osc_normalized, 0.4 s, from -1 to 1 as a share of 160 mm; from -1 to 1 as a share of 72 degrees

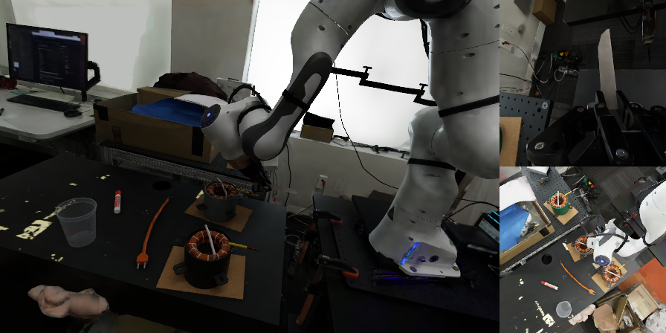R 381 -141 163, -53 -47 -71, -15 87 -47, 19. Camera 406 577 572, 6 -90 -44, -98 -14 16

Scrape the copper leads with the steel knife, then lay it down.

[0.003, 0.000, -0.001, 0.284, 0.265, 0.389, 1.00]
